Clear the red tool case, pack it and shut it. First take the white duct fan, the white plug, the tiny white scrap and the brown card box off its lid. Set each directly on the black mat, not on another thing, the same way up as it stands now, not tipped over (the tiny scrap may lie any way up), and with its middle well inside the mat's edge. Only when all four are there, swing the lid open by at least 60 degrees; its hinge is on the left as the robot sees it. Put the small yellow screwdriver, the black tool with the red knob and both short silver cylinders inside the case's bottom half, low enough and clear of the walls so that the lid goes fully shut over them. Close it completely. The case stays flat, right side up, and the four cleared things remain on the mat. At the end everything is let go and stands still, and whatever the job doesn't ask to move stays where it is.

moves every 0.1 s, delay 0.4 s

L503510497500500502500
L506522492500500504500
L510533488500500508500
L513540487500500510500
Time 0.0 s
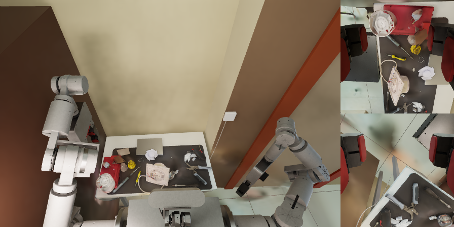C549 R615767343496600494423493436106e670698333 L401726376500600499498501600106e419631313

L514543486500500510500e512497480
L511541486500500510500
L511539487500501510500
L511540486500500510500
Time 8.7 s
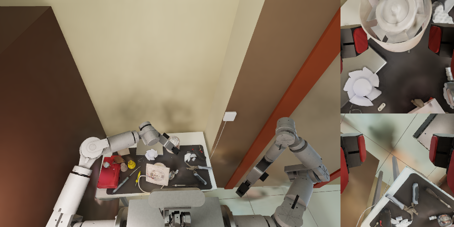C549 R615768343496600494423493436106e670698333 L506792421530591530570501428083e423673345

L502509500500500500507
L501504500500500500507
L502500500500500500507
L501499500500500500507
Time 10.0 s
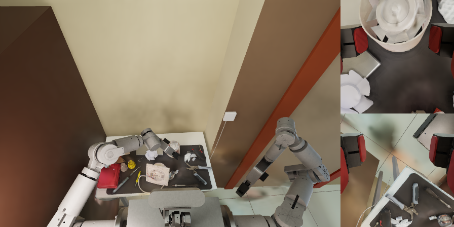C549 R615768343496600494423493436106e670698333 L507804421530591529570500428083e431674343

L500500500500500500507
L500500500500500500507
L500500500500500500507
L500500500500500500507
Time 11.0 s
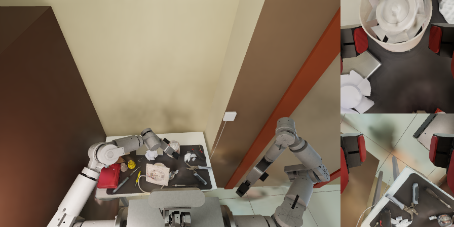C549 R615768343496600494423493436106e670698333 L507804422530591530569500428083e431674343

L499505503500500500507e494508504
L500504501500500500507e495508504
L500501501500500500507
L500500501500500500507
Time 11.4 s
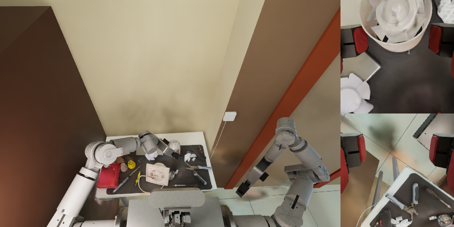C549 R615768343496600494423493436106e670698333 L508804422533589532569500428083e429672343

L500500500500500500507
L500500500500500500507
L500500500500500500507
L500500501500500500507
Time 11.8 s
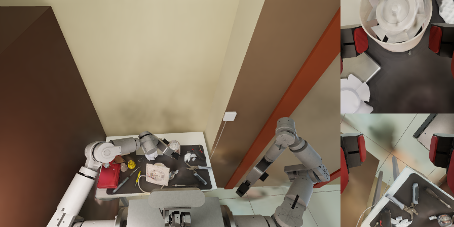C549 R615768343496600494423493436106e670698333 L508805423533589532569500428083e427674344

L500500500500500500507
L500500500500500500507
L500500500500500500507
L500500500500500500507
L500500500500500500507
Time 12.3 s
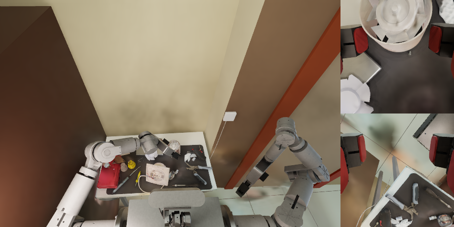C549 R615768343496600494423493436106e670698333 L508805423533589532569500428083e427674344

L500500500500500500533
L500500500500500500533
L500500500500500500507
L500500500
L497496498
L495493496
L492483494
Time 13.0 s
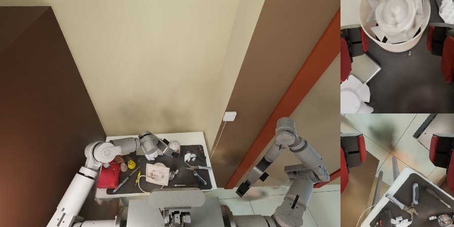C549 R615768343496600494423493436106e670698333 L508805423534588532569500428106e427674344

L490476491
L490461493e481473491
L491450493e480471489
L485462495502497498500
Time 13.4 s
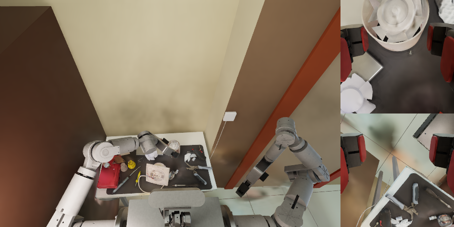C549 R615768343496600494423493436106e670698333 L506802422534588533569501428106e425671343

L479480495503495497500
L468486492504492495500
L460483491505490493500
L449487493503488496500e491463467
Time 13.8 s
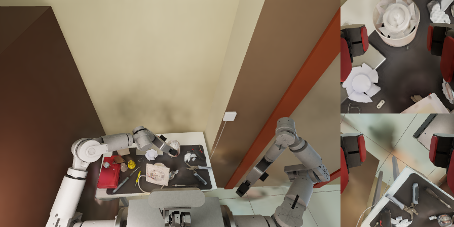C549 R615768343496600494423493436106e670698333 L503786419534588534570500428106e419659339

L444493494500487499500e492474473
L442498495498488499500
L440500495498487499500
L440502495499486499500e515483476
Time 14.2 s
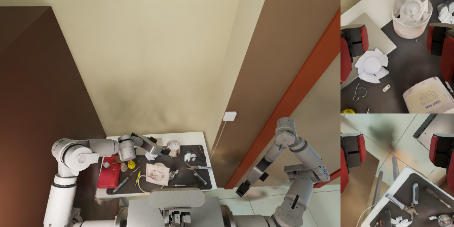C549 R615768343496600494423493436106e670698333 L487780415535584543579498438106e414644328

L440503495499487500500e517487479
L442501496499487499500e501491487
L440502496498486499500
L440502495498486499500
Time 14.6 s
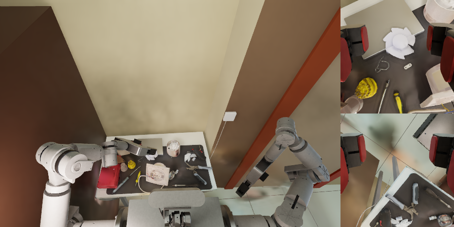C549 R615768343496600494423493436106e670698333 L462780411527584547589496455106e412636318

L440502495498486499500
L441508497496485501500
L443514500495485504500e488504509
L459517502494488505500e490508514
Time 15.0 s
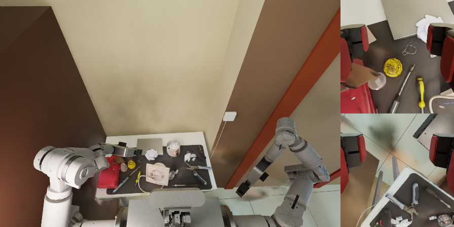C549 R615768343496600494423493436106e670698333 L437781408519585549596495472106e415632313

L476517504494493506500
L490509502496496504500
L497503499
hold
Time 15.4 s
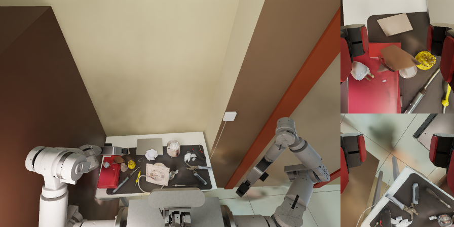C549 R615768343496600494423493436106e670698333 L413785407506588547600496494106e409632313

hold
hold
L500509500498500501500
L500517501496501503500
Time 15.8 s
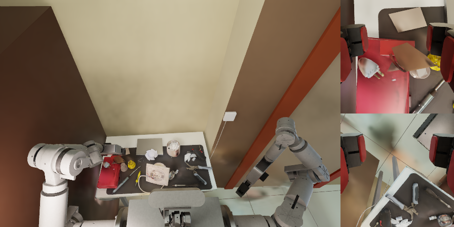C549 R615768343496600494423493436106e670698333 L410789407500590543600500499106e407634317

L500521500495501504500
L500521500496500503500
L500518499
L500514499
L500509500e498505506
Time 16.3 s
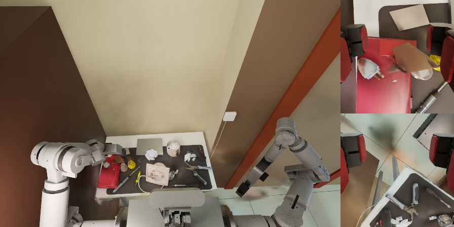C549 R615768343496600494423493436106e670698333 L409792408498592540600503499106e408637320

L501505500e495504505
L500502500
hold
hold
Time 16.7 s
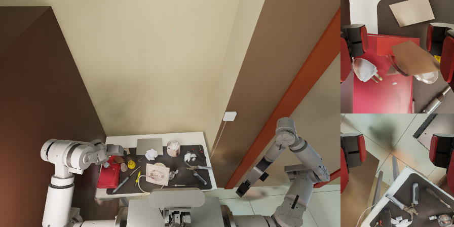C549 R615768343496600494423493436106e670698333 L409799408496593537600504499106e410640325

hold
hold
L500500500499500501460
L500500500499500501460
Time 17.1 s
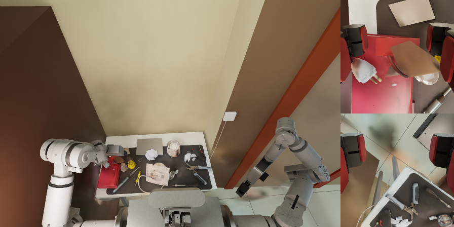C549 R615768343496600494423493436106e670698333 L409800408496593537600504499106e409641326

L500500500500500500488
L501500501500500500491
hold
L500501499500500500506
L500500500500500500510
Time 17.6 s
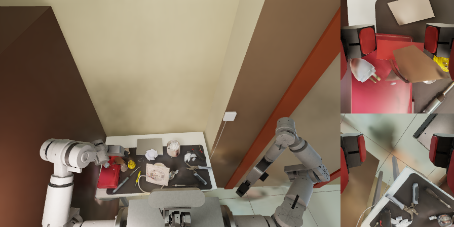C549 R615768343496600494423493436106e670698333 L410800408496593537600505499060e408641326

hold
L500500499500500500506
L500500500500500500507
L500500501500500500507
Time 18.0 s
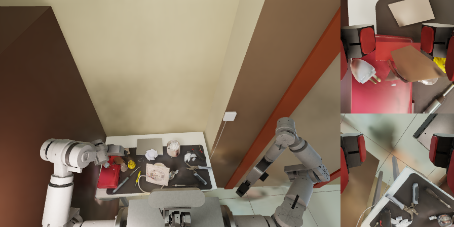C549 R615768343496600494423493436106e670698333 L409800408496593537600505499056e408641326

L500500500500500500507
L500500500500500500507
L501494500500500500507
L501489501500500500507
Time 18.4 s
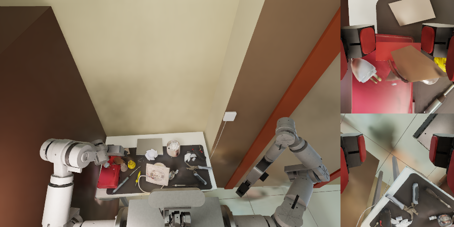C549 R615768343496600494423493436106e670698333 L410800408496593537600505499054e408641326

L502481502500500500507
L503476502500500500507
L503480502500500500507
L502486501500500500507
L500493500500500500507
L500498501500500500507
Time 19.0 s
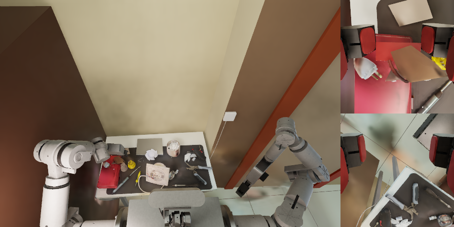C549 R615768343496600494423493436106e670698333 L410795408496593536600505498054e405640324

L500500500500500500507
L500500500500500500507
L500500500500500500508
L500500500500500500508
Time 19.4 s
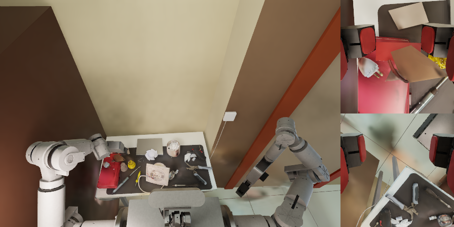C549 R615768343496600494423493436106e670698333 L411790408496593536600505498054e402638322

L507501508500495499508
L515502515499491498507
L524504523498486497507
L529506527497481497507
L528521522498484498507
L524535514498488498508
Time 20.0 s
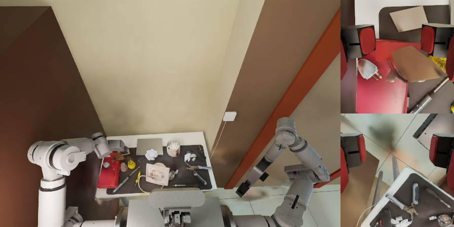C549 R615768343496600494423493436106e670698333 L412790411495593536600504503054e404640323

L513539504498494499508e510529521
L505536498499498500507e502521515
L502527497500500500507
L500519499500500500507
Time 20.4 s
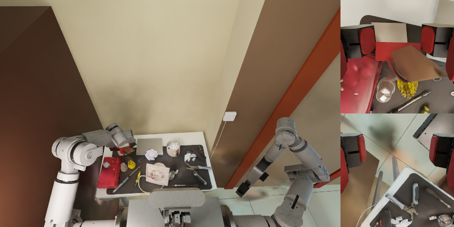C549 R615768343496600494423493436106e670698333 L424795422491594533597500526054e412649333

L501512499500501500506
L501508499500500500507
L500504500500500500508
L500502499500500500508e493502502
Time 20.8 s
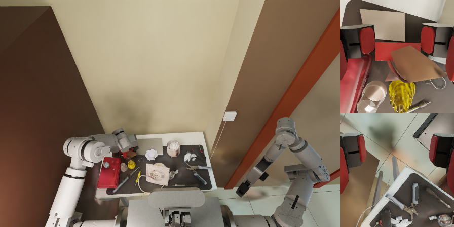C549 R615768343496600494423493436106e670698333 L425808422490595531596500529054e415658340

L500501500500500500508e493501501
L500500500500500500507
L500500499500500500506
L500500500500499500507
